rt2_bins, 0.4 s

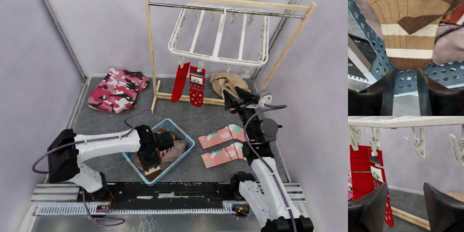R 292 -240 371, 86 32 39, 34 -94 0, 49. L 90 83 93, 13 10 -99, 40 -92 -4, 28. Camera -193 1 891, 57 -2 -82, -1 -100 2

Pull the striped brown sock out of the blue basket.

0 128 128 128 128 128 128 106 128 130 120 123 138 128 173
